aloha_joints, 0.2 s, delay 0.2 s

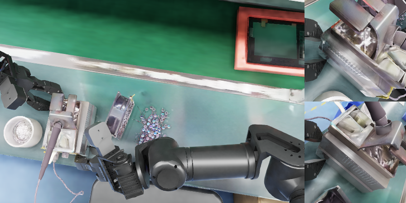R joints -56 -11 96 -110 -110 17 -52, 208 239 32, 9 60 -79, 66 -64 -40, 38. L joints 81 114 44 -64 5 -62 -39, 351 363 30, -7 -50 -86, -68 66 -32, 38. Camera 203 43 924, 21 3 -98, 16 -99 0
[1.410, 1.987, 0.772, -1.113, 0.088, -1.089, -0.686, 0.35, -0.971, -0.198, 1.677, -1.917, -1.923, 0.291, -0.900, 0.35]

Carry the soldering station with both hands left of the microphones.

[1.412, 1.993, 0.772, -1.108, 0.091, -1.094, -0.687, 0.47, -0.970, -0.201, 1.679, -1.915, -1.920, 0.291, -0.895, 0.47]
